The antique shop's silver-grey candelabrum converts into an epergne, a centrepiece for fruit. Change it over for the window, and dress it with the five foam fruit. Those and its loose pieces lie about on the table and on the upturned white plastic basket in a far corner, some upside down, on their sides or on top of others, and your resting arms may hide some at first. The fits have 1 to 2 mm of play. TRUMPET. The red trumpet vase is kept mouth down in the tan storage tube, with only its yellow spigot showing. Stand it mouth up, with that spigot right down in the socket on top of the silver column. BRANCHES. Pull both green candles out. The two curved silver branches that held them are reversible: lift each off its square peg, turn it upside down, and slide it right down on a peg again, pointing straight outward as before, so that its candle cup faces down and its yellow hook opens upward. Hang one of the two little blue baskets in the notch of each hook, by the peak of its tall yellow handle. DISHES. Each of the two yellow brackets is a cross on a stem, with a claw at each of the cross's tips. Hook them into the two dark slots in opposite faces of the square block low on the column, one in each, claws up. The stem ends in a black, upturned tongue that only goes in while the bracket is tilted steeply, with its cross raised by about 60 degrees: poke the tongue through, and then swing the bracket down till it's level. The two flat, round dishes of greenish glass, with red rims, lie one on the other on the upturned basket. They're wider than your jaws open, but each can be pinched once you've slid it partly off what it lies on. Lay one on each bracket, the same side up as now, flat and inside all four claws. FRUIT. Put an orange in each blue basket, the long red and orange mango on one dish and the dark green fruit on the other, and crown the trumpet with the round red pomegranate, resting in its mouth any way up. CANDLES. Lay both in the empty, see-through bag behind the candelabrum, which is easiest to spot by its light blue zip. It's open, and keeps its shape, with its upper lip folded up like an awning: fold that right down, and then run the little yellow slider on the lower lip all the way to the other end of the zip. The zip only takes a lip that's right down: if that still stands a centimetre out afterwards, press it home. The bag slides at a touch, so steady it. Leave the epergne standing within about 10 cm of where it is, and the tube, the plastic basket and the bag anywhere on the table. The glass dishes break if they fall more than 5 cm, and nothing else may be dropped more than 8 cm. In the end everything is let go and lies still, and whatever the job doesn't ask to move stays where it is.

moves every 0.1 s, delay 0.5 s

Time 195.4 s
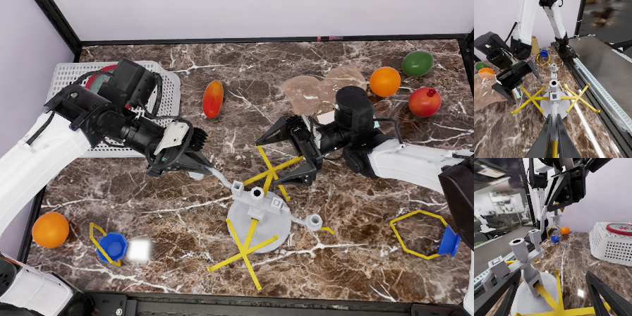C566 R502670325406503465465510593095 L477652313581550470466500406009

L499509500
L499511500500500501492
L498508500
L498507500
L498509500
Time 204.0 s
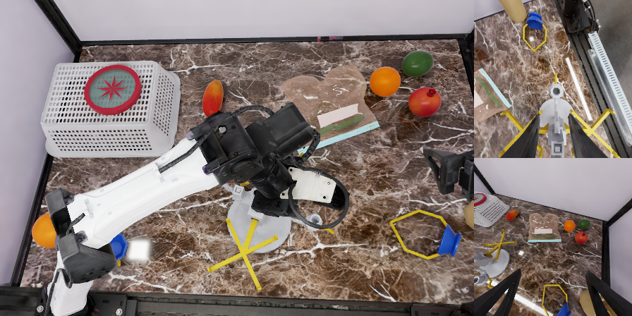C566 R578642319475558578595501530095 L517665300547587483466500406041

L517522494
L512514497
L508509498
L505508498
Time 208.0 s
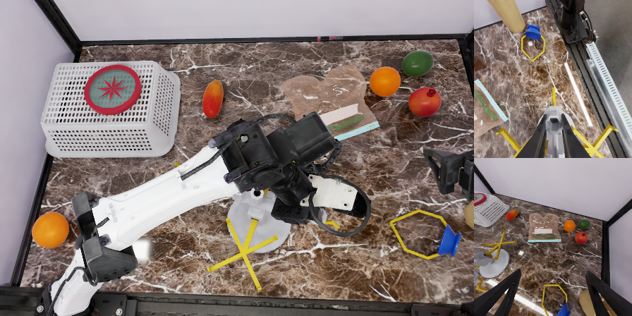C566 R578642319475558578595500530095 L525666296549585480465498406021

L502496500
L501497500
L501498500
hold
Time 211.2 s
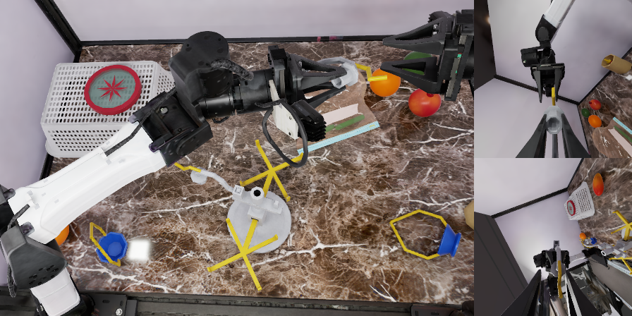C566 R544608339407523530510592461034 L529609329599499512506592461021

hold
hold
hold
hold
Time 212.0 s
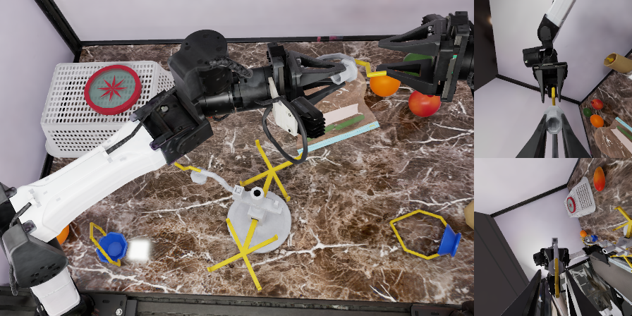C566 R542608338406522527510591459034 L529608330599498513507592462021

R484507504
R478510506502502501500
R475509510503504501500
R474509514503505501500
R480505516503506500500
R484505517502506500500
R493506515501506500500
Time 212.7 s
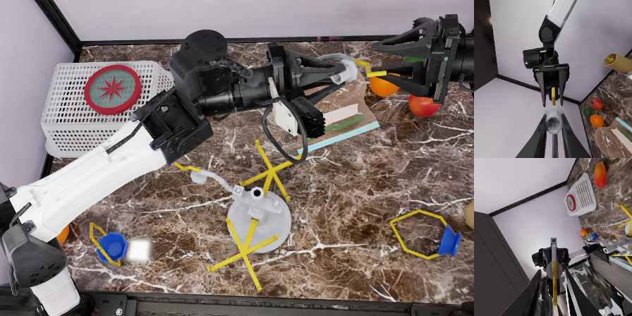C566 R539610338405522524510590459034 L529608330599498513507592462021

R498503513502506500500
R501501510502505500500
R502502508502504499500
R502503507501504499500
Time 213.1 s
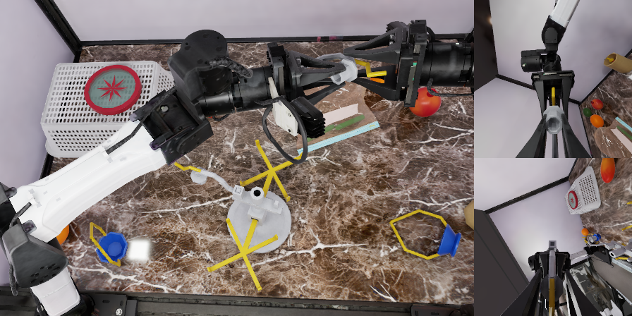C566 R530612338405520523510591460034 L529608330599498513507592462021

R501503507501504499500
R501503507501504499500
R501502505
R500503503
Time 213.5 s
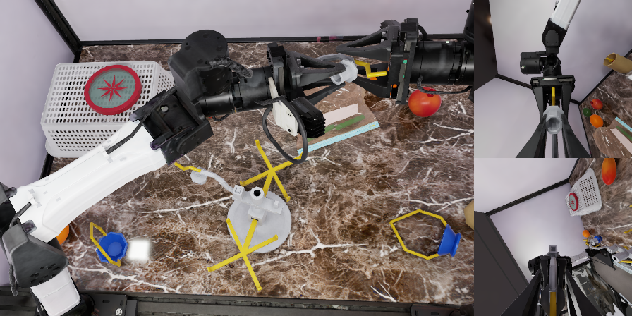C566 R529612340405520525509591460034 L529608330599498513507592461021

R500502501
hold
hold
hold
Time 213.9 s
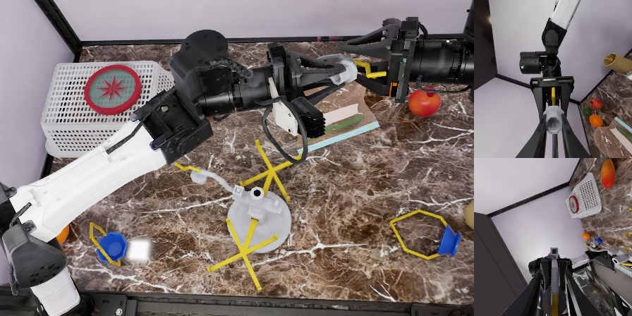C566 R529612341406521528508591460034 L529609330599498513507592461021

hold
hold
hold
R500499499500499500466
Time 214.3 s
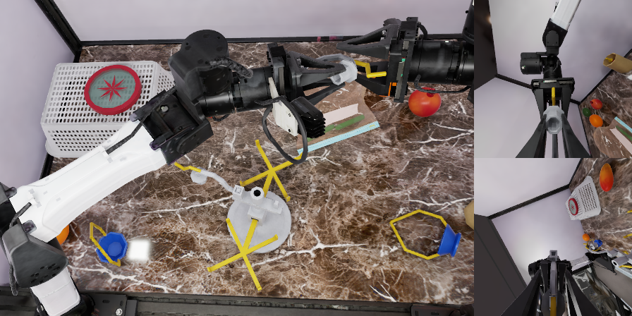C566 R529613342407521529508591460034 L529609330599498513507592461021

R500499499500499500466
R500499499501499501482
R500500498500499500492 L502501498
R500500498500499500492 L502501498
R500499498500499500492
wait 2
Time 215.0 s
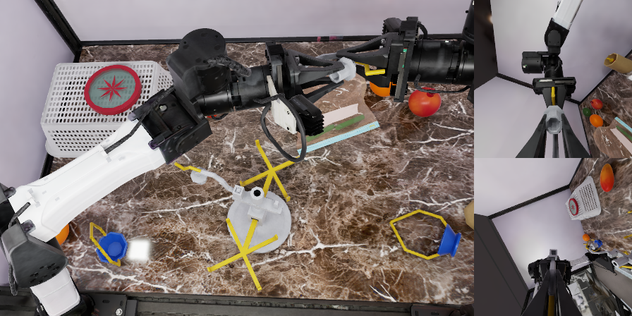C566 R529613342407521529508592461008 L528608331599498513507592461021

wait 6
L500500500500499500522
L500500500500499500522
L500500500500499500520
L500500500
R500498502
R500498502
R501498502
R501498502
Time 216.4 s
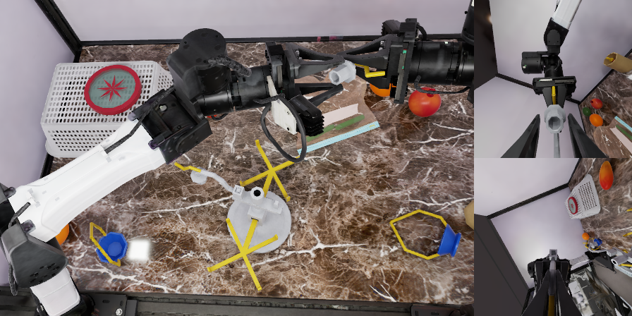C566 R529613342406521528509591459008 L528608331599498514507592461041

R500498502
R500498502
R500498502
R500498502
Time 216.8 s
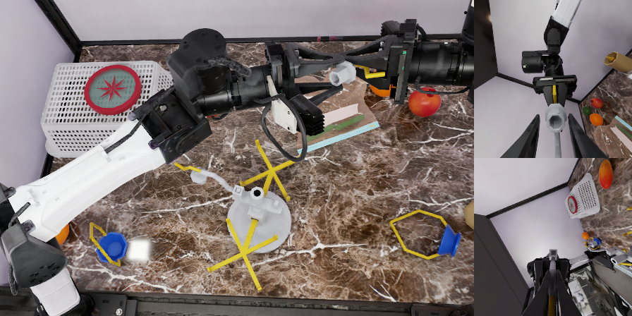C566 R529614341406521527509591459008 L528608331599498514507592461041

R501498502
R500498502
R500498502
R500498502
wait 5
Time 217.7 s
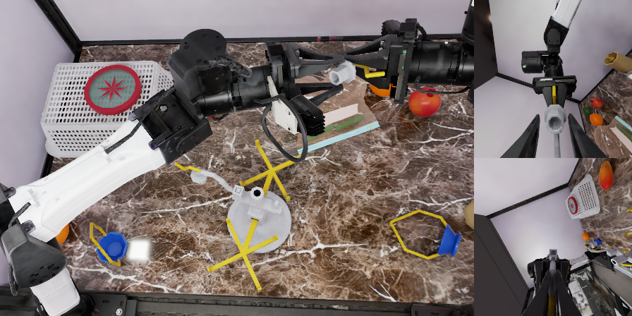C566 R529613342406521528509591460008 L528608331599498514507592461041

hold
hold
hold
R505511508503499499493 L490499498500501499540
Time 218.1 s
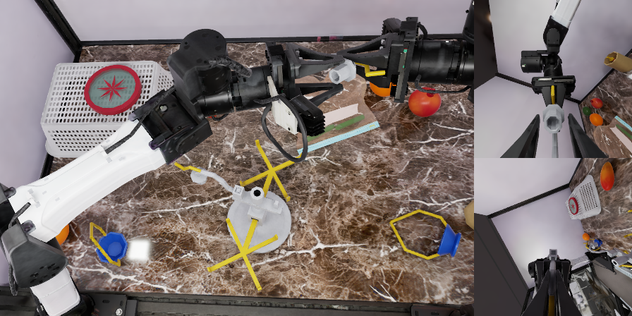C566 R529613342406521528508592461008 L528609331599498514507592461041

R511520517506499497493 L480499496501501499540
R523539529513497493493 L471498495501500499539
R533556538518495490493 L467492495502500498515
R527558520527492486493 L473495491496498498509
R514552497534488483493 L482504485490497498500
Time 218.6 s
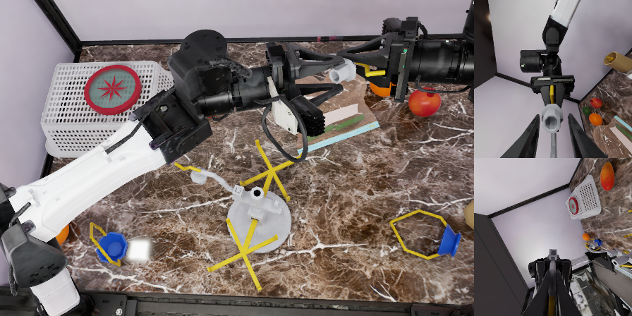C566 R529613342406521528508592461008 L528609331599499514507592461048

R495532465541484481493 L488523470478494500500
R484513446545482480493 L489538460469490501500
R482501433547482479493 L487544452465487501500
R486498430548483478493 L484541453465484501500
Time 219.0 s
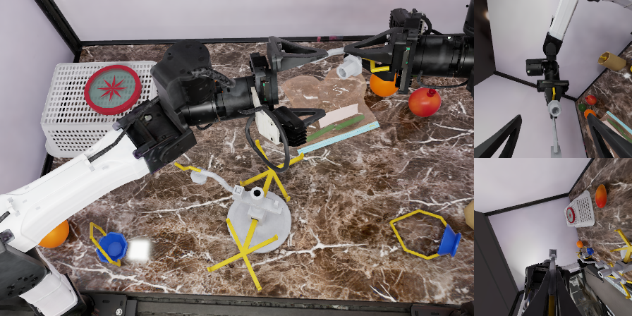C566 R536621351408524532515595473008 L521611329599500515506591460094

R495507436546485477493 L479540458467482500500
R500519441543486476493 L477545462468480501500
R504528445541486475493 L473553466469479502500
R507531447540486475493 L470556469471478503500
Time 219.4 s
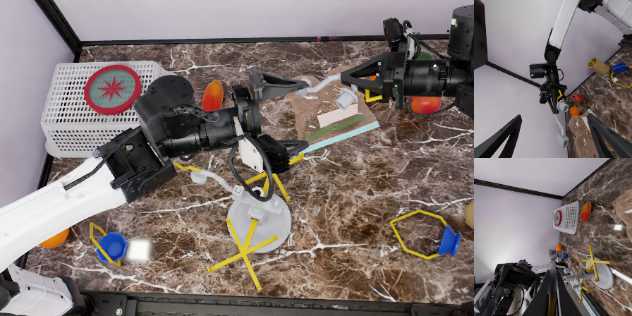C566 R534632345409531528535593509008 L516619317598507518504583445094

R501531448540485474493 L473563477473476502500
R494532450540484474493 L478568482474474502500
R481538454537485476493 L487573489475472501500
R475546461533488478493 L494574494477471499500
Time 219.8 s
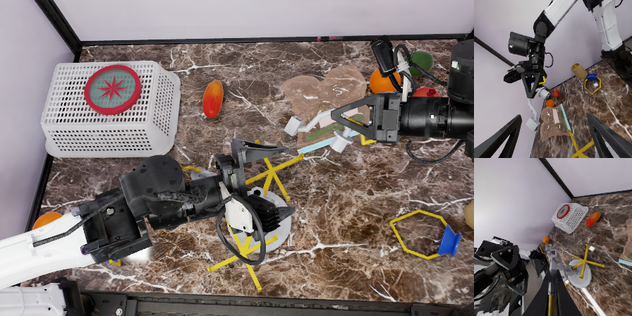C566 R528628324411535528545569557008 L509631297595516526510565424094

R484547481522495484493 L496560499482473496500
R495538499514500490493 L497549503486475495500
R505523512508504496493 L497526507492481494500
R506513511505504499493 L500508509495487493500
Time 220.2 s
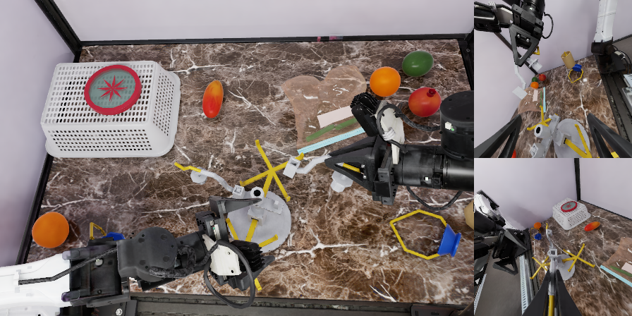C566 R523632306414543527541529586008 L500650284588529537520547414094

R505507507503503500493 L501501509497491494500
R505506505501503500493 L502502506498494497500
R505506504 L502505505499496499500
R506507503 L502507504499497500500
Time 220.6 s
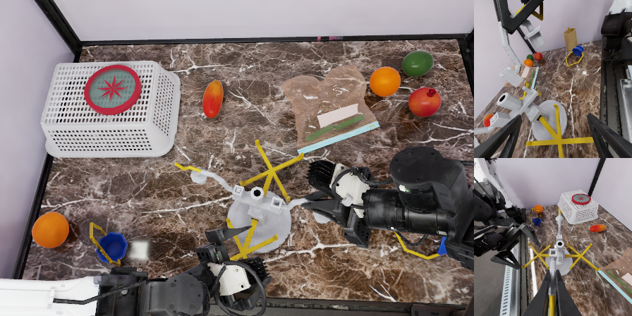C566 R516644296418552526533505594008 L497669280578539549537534413094

R505506502 L502506503
R504504502 L501505502
L501502501
hold
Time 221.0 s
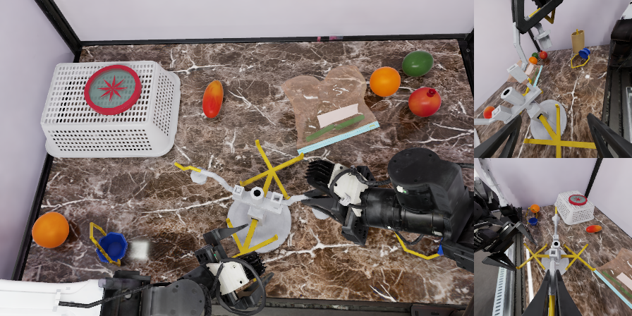C566 R516645298419551529534501594008 L497669282577536553545530416094

hold
hold
hold
hold
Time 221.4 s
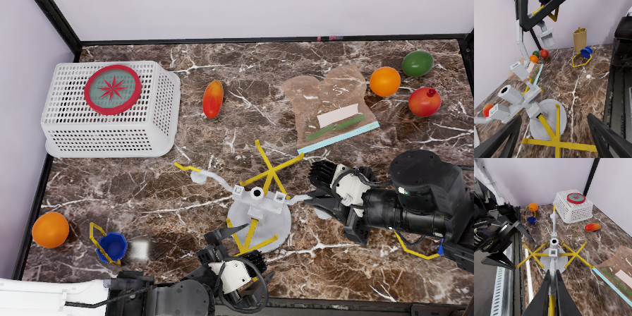C566 R518646298420551530536501593008 L497670282575536555546529416094

R498502497500500500492
R497503495501501500492
R495504494
R494502492502502500492
R493501491
R495500494
R497499497
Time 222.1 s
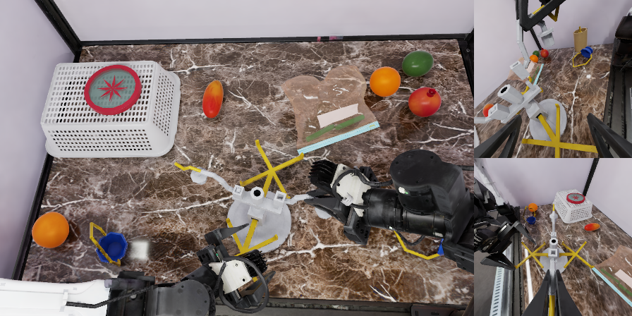C566 R518647298420551531536501593008 L498671282575536555547529417094

R498498499
R498498498
R498499497
R498499497
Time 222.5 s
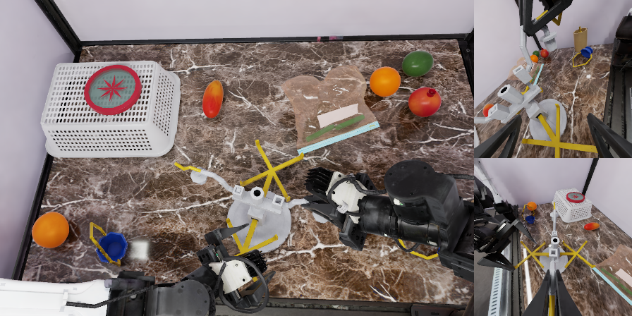C566 R517648297421552533537499593008 L498671282575536555547529417094

R498499497
R499499498
hold
hold
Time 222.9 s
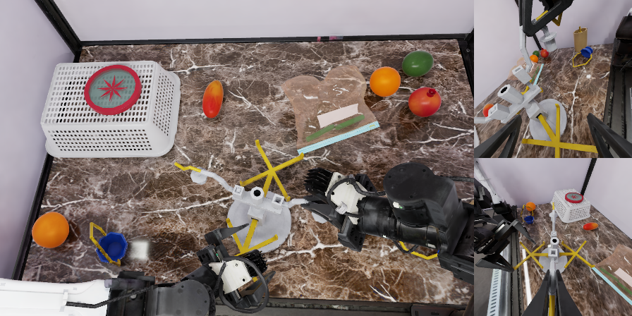C566 R517648297421551534539498592008 L498671282575536555547529417094

hold
hold
R500501503
R501501506
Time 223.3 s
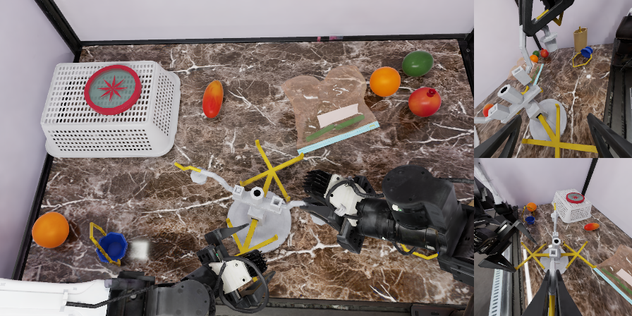C566 R516648296421551533538499592009 L498671282575536555547529417094

R501502509
R501504510
R501504509
R499505505
R498506502
R498506501
R498506501
R498507501
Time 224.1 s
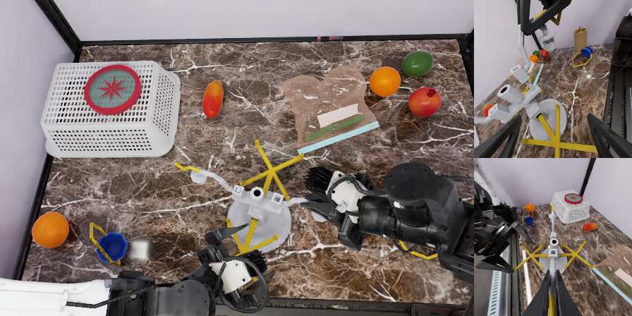C566 R517648298421550535540499592009 L498671282575536555547529417094

R499506501
R500504501
hold
hold
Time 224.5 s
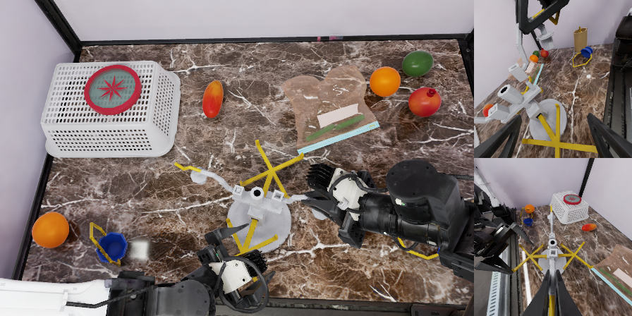C566 R517647298421550535540499592009 L498671282575536555547529417094

hold
hold
hold
hold
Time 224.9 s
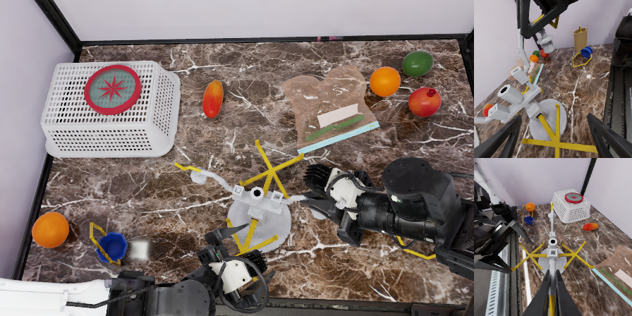C566 R517649299421551533538499592009 L498671282575536555547529417094

R500503500
R500505500
R500507500
R500507501
R500506501
R500506500
R500503500
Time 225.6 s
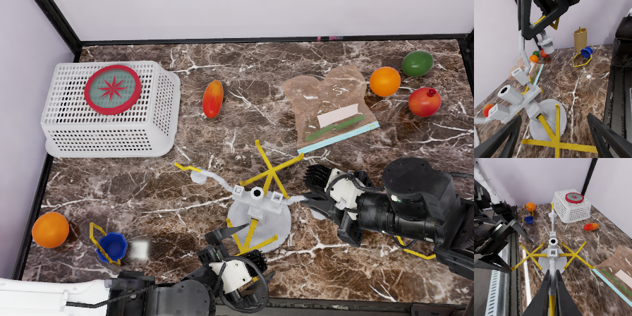C566 R517649299421551533538499593009 L498671282575536555547529417094

hold
hold
hold
hold
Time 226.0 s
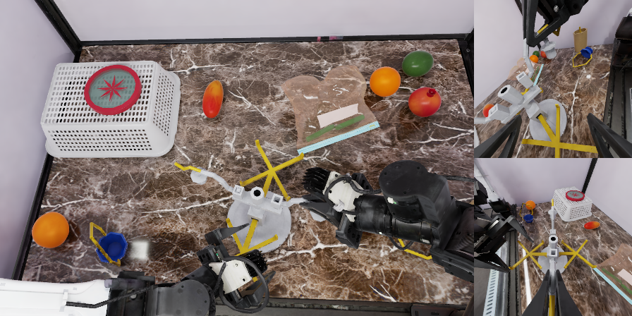C566 R517652299421551533538499593009 L498671282575536555547529417094

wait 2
R501504500
R501508500
R501511499500501499492
R501506499
R502505499
R502507500
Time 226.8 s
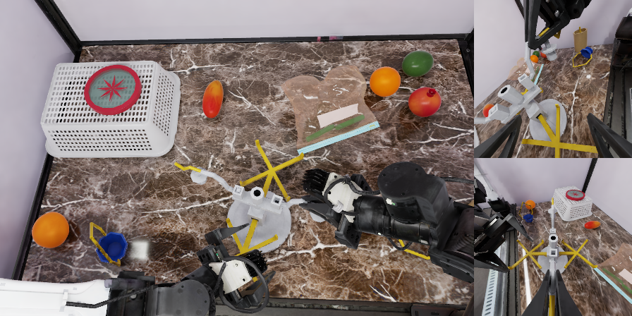C566 R516653299421551533538499593009 L498671282575536555547529417094

R502509499500501499492
R502509499
R503508499499501498492
R503508499
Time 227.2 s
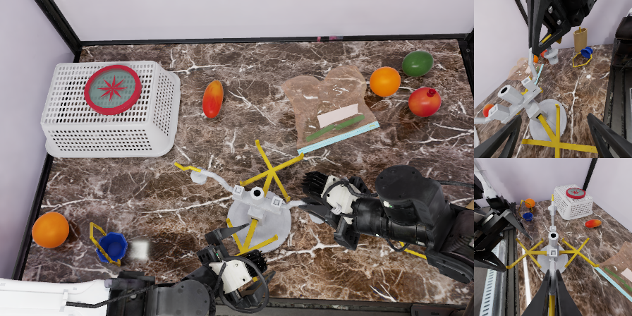C566 R517656299421551533538499593009 L498671282575536555547529417094

R503508499499501497492
R503508499499501497492
R503508499499501497492
R503508499499501497492
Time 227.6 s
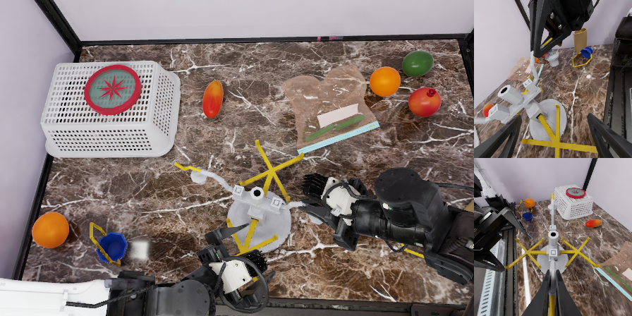C566 R517657299420551533538499593009 L498671282575536555547529417094

R503508499499501497492
R503508499499501497492
R502508499499500497492
R503508499498500497492
R503507500498501497492
R502507499498500497492
R502507498498500497492
R502507499
R502507499
R502507499
R502506499
R502506499
R501504500499500499526
R500501500500500500526
R499500500500500500522
R495489502503499504500
R494484503504499506500
R494484503503499506500
R494484502503499506500
